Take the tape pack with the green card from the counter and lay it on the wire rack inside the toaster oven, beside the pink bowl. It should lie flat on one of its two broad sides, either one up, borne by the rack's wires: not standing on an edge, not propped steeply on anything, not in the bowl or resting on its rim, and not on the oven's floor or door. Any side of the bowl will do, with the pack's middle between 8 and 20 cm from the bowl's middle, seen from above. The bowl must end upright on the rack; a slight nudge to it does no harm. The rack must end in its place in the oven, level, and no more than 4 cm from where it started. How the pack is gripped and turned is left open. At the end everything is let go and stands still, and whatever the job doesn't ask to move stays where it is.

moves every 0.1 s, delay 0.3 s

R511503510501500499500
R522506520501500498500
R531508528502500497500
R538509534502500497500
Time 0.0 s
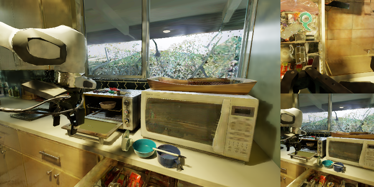C510 R432554354481598501409482537088e364464270

R541509538502499497500
R541508538502499498500
R542508538502499498500
R542508539502499498500
R542507538503499497500
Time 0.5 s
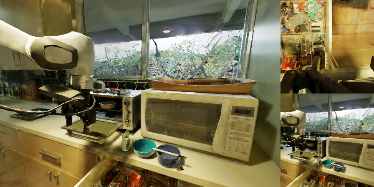C510 R443557363486599503409486538088e370463279

R542507539503499497500
R542507539503499497500
R541507538503498497500
R542508538503498497500
R543510538502499497500
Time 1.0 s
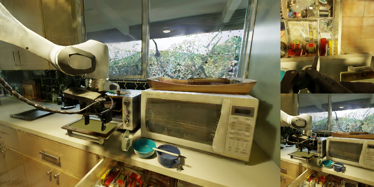C510 R455561375489599505408488538088e378463293

R541510536502499497500
R541511537502499497500
R540512536502499498500
R537511533502499498500
R530508525
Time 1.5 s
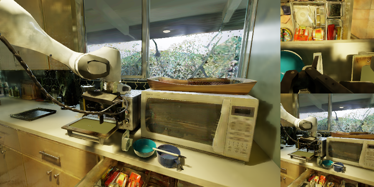C510 R468565386493600506408491537088e386466306

R527507521
R524506518
R522505516
R520504514
R517504512
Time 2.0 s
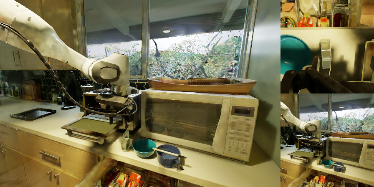C510 R476569394494600507408492537088e392471315

R515503511
R514502511
R514502511
R513502510
R511501508
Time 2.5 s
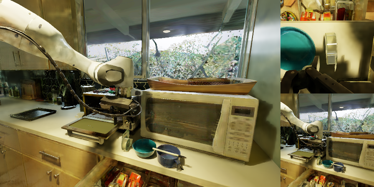C510 R480571397494600507408492537088e394473320

R509500507
R507498505
R506497504
R505497504
R504497504
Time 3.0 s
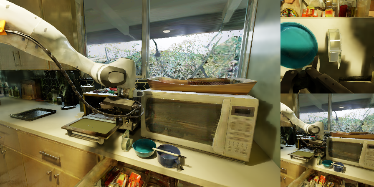C510 R482573399495600507408493537088e396475322

R504498503
R502499501
hold
hold
hold
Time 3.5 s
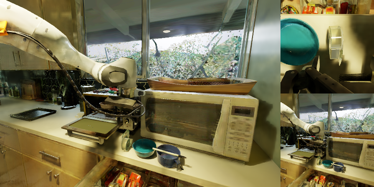C510 R484572400495600508407492536088e396475322

hold
hold
R499506500500501500468
R498511501500501500468
R498515501500502500471
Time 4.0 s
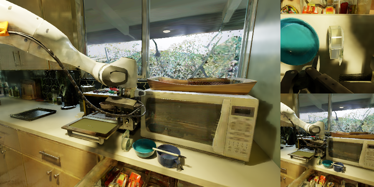C510 R484572400494600508407492536088e397476323

R499513501500502499481
R499512501501502499479
R499511502501502498488
R499511502501502498489
R499511501501502498500
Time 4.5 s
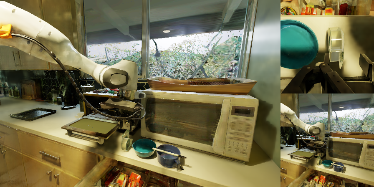C510 R483575400493599507407491537055e397476324

R499511502502502498491
R498511502502502498491
R498509502502502498484
R498507501501501498491
R498505501501501498467
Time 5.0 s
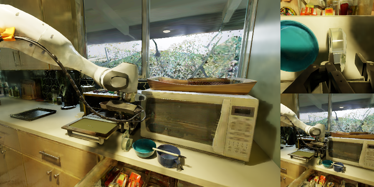C510 R483578400493599507408491537034e398477324

R498503501501501498474
R498503501502501498476
R498503501502501498487
R497502500
R496502499
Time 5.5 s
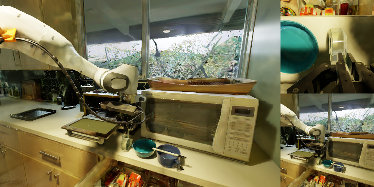C510 R483579400493599507408491538003e398477325

R496502498
R496502498
R496502498
R497502499
R497502499
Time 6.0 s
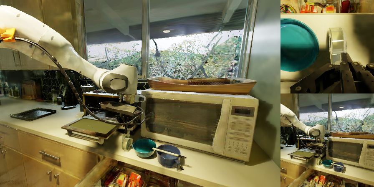C510 R484579401495599509408492538003e398477324

R497502499
R498502499
R499502499
R499502499
R499502499
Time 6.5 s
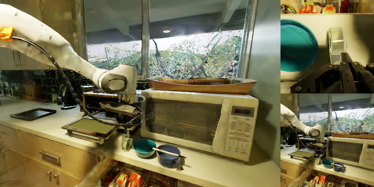C510 R483579401495599509408492538002e397476323

R499502499
R499502499
R499502499
R498491499
R497479499500502502497
R493464500505507506497
R490450501510511509497
R484443501514514512497
R480441500515515513497
R472447501515515514497
R465453503515515514497
R458461506516515514497
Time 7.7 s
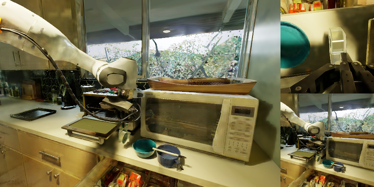C510 R479567403487597523415478548002e394473318

R454467508516515514497
R467476505511511510497
R468479506511511509497
R466480510513512509497
R475483509510510507497
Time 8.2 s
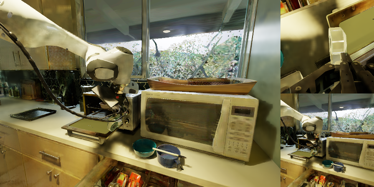C510 R465555406477587544431453556002e388467307

R470483510511511507497
R466482513513513509497
R474483511511510507497
R470484511511510507497
R467483514513512509497
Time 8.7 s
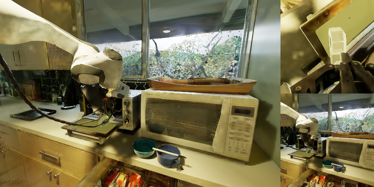C510 R453553410475577559446438557002e382464300

R475484512511509507497
R471485513512510507497
R469484516514511508497
R476484514512508505497
R473485515513509505497
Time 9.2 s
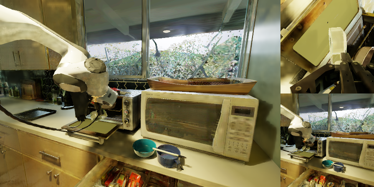C510 R441552414476566571462426556002e377463294

R470484518515511506497
R478483516512508504497
R474485518513508505497
R472483522515510507497
R480482519513508504497
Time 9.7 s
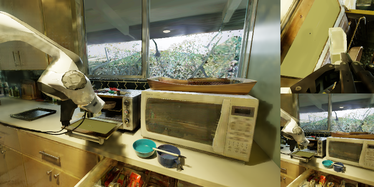C510 R429553419481552583480415549002e374462290

R476484521514508505497
R474482526516510506497
R481481523513508504497
R480483525513508504497
R482481528514509504497
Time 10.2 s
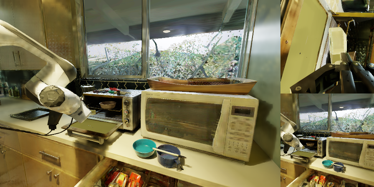C510 R418554424488538592497408538002e372462288

R485481528514508504497
R486483530514508504497
R490483531514507504497
R494483531514507503497
R496483529513506502497
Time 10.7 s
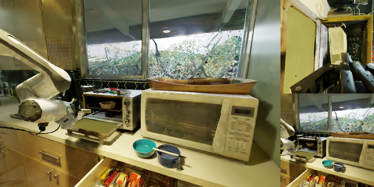C510 R408555428497528596510405528002e371462290

R500481526511504500497
R502480525511504500497
R504479525512504501497
R503479525513505501497
R502481526513506501497
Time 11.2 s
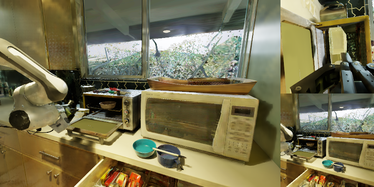C510 R404556432504521598519404520002e371462294

R502481526513506501497
R503481523511504500497
R506480521509503499497
R508478519508502497497
R508477518508502497497
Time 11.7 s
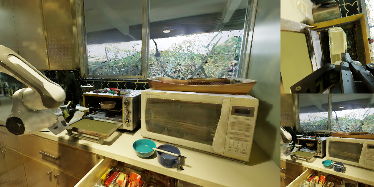C510 R402557435510514599525404511003e371463296

R508476518508502497497
R508477518508502497497
R508481516506502497497
R508487512504502498497
R507494508502502499497
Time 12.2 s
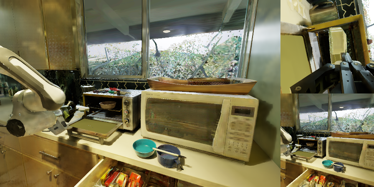C510 R402553437509509599524403506003e372463298

R506499504
R504501501
R502501499
hold
hold
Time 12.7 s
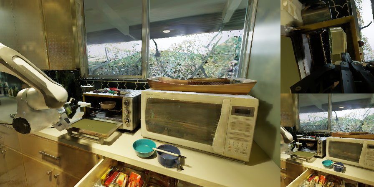C510 R404551440510506599523403504003e372463299

hold
hold
hold
hold
hold
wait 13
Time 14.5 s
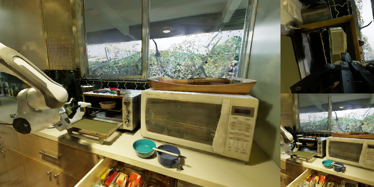C510 R404551440510506599523403504003e372463299

hold
R507504513
R513508526
R514509529
R517514540
R519518548
R516516542
R516516545
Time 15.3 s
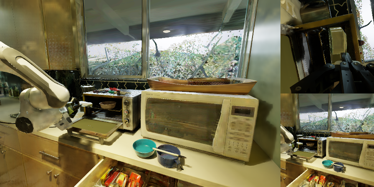C510 R406551445511506599522403503003e374464304

R516516547
R517514549
R517514549
R514513539
R513514536
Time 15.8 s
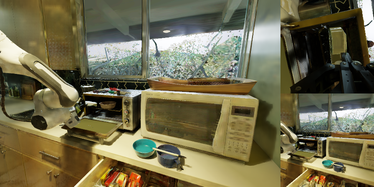C510 R410553456511505599522402502003e376467314

R512513533498500502497
R512512530498500502497
R511512528497500500497
R509512525496500498497
R508512523496499497497
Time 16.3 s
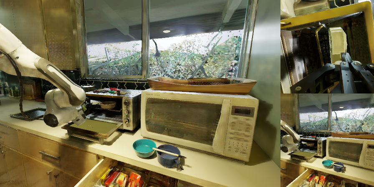C510 R414554467511504599522402501003e379471323

R507512521497499496497
R505512518497499496497
R504514517496498494497
R504514517495498492497
R503513517495497490497
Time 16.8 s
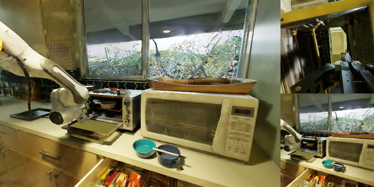C510 R416554471512504599520402502003e380473326

R502512516496497492497
R500512514496497494497
R498513512496497495497
R497513510496497495497
R497513509497497496497
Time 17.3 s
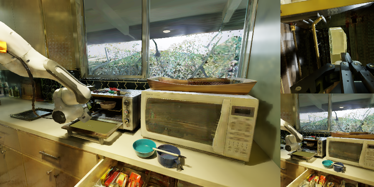C510 R418554474513505599515401503003e381474328

R497512509497497496497
R497511508497497496497
R497508507498497497497
R496504504498497497497
R496501502499497498497
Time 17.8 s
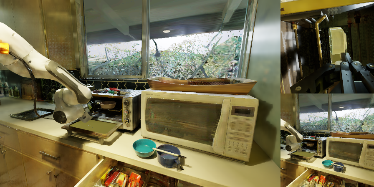C510 R418556475513506599514401504003e381475330

R497499500
R498498498
R499499498
R499499498
R499499498
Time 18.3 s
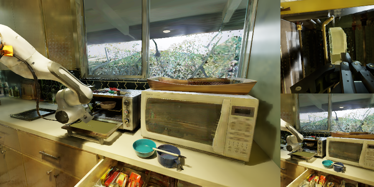C510 R417558477511507599511401506003e381476331

R499499498
R499499498
R499499498
R499499498
R499499498
R499499498
R499499498
R499499498
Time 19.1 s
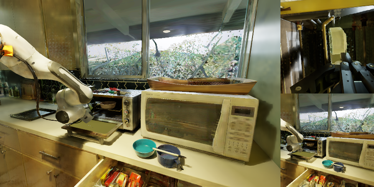C510 R417558477510507599511401506003e381476331

R499499498
R499499498
R499499498496500499514
R499500498491499498510
R499499498485499497513
R500497499482499497500
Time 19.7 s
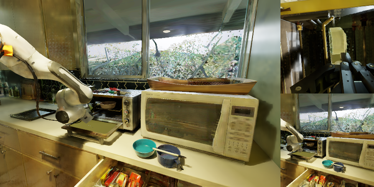C510 R417558476510508599511401507003e381475331

R499495496487499498500
R498495491493500499500
R497498483497500500500
R496500476
R494497466
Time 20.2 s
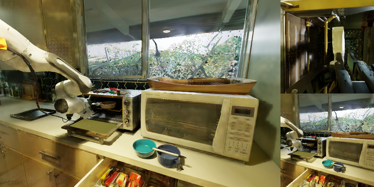C510 R417556473509525596508403524017e379473327

R495490458
R495479451501500500527
R495470448501500500527
R494464446502500500540
R494461446501500500540
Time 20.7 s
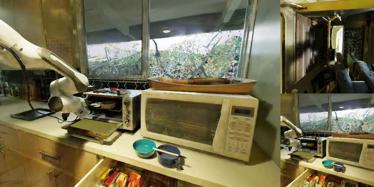C510 R416556462509527596508404527019e377469318

R495472461501500500540
R496482476501500500540
R498494489501500500531
R500501497500500500522
R501504501500500500512
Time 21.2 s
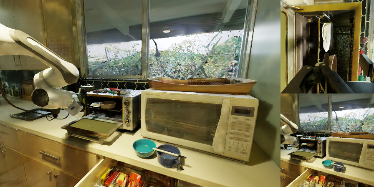C510 R414543446509526596507404525066e373463302

R502502503
R502501503
R502501503
R502501503
R502501503
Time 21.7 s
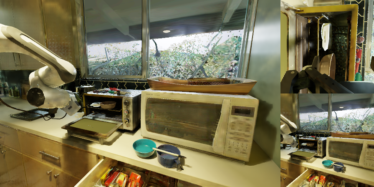C510 R414544444509526596507404526088e373463299

R501500504
R501500504
R501499503
R501499503
R501499502
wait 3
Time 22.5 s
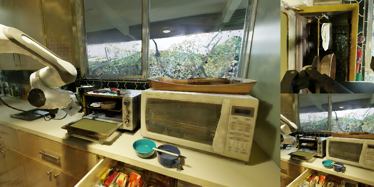C510 R414544445509526596507404525088e373463299

hold
hold
hold
hold
hold
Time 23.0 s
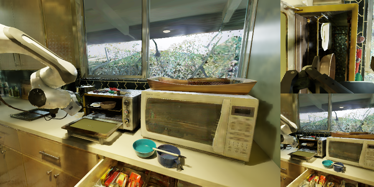C510 R414544445509526596507403525088e373463300

hold
hold
hold
hold
hold
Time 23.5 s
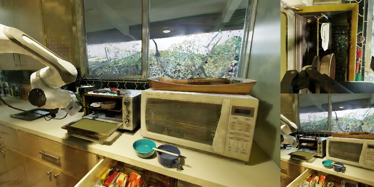C510 R414544445509526596507403525088e373463300

hold
hold
hold
hold
hold
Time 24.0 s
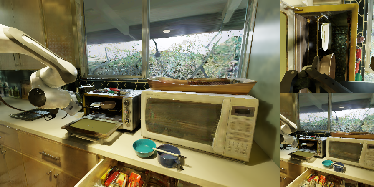C510 R414544445509526596507403525088e373463300

done
